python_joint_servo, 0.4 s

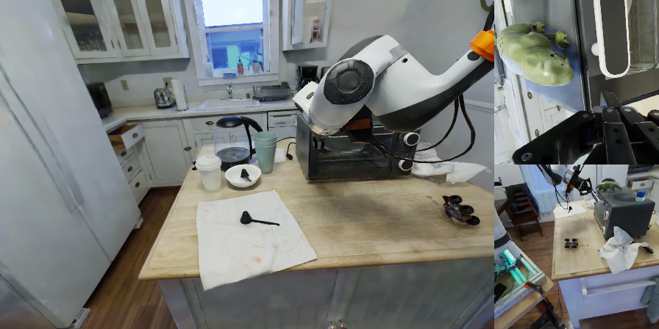R joints 2 17 2 -122 -93 137 40, 660 -73 193, 54 -64 -54, -35 42 -84, 0. Camera 316 473 417, 71 -53 -46, -63 -77 -7
arm.servo_j([0.029, 0.288, 0.040, -2.130, -1.626, 2.385, 0.696])
arm.gripper.move(0.000)

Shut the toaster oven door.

arm.servo_j([0.025, 0.302, 0.039, -2.114, -1.612, 2.393, 0.678])
